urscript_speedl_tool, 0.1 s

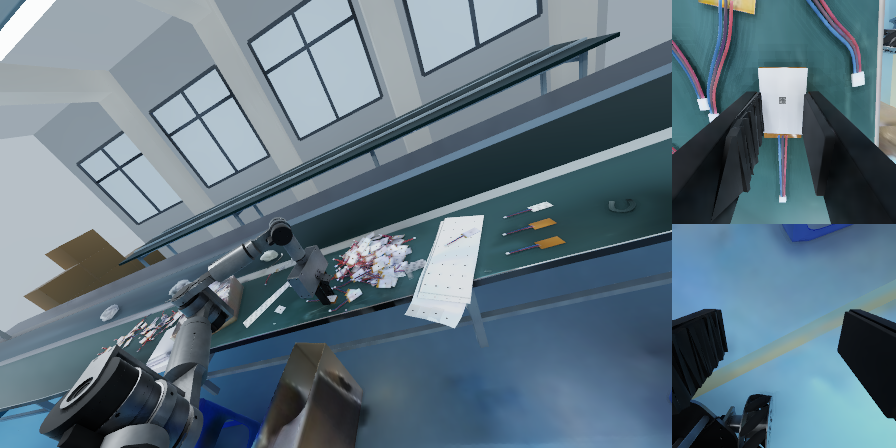R 415 897 -107, 13 96 24, 85 2 -52, 72. L -273 497 557, 1 100 0, -33 0 -94, 26. Base. Head 41 34. Camera 517, -20 42 88, 90 43 0

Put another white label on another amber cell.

speedl(in_tool([0.000, 0.000, 0.000, 0.00, 0.00, 0.00]), a=5) # right
rq_move(0) # right
speedl(in_tool([-0.004, 0.000, 0.032, -0.03, 0.00, -0.01]), a=5) # left
rq_move(170) # left
set_base([0.000, 0.000, 0.00])
set_head([0.00, 0.00])
